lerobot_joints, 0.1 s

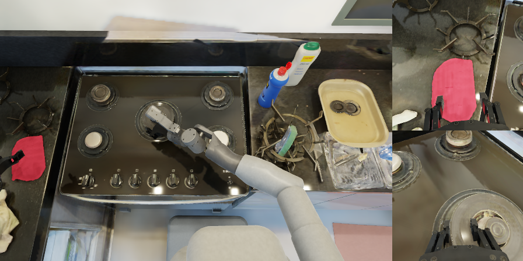R joints 57 -4 -79 -56 53 26 -2, 529 258 10, 46 70 -54, 85 -52 6, 33. L joints -47 114 66 -87 -103 32 -6, 355 693 144, 63 23 -74, 35 -94 0, 60. Camera 119 70 982, 37 0 -93, 1 -100 0
{"right_j1.pos": 57.3, "right_j2.pos": -4.4, "right_j3.pos": -78.7, "right_j4.pos": -55.6, "right_j5.pos": 53.2, "right_j6.pos": 25.5, "right_j7.pos": -1.8, "right_grip.pos": 46, "left_j1.pos": -46.9, "left_j2.pos": 113.5, "left_j3.pos": 66.3, "left_j4.pos": -87.2, "left_j5.pos": -103.4, "left_j6.pos": 32.2, "left_j7.pos": -5.8, "left_grip.pos": 82}

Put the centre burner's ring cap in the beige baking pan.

{"right_j1.pos": 59.4, "right_j2.pos": -3.0, "right_j3.pos": -76.7, "right_j4.pos": -60.0, "right_j5.pos": 54.7, "right_j6.pos": 29.4, "right_j7.pos": -3.3, "right_grip.pos": 0, "left_j1.pos": -46.9, "left_j2.pos": 113.6, "left_j3.pos": 66.3, "left_j4.pos": -87.3, "left_j5.pos": -103.4, "left_j6.pos": 32.2, "left_j7.pos": -5.8, "left_grip.pos": 83}
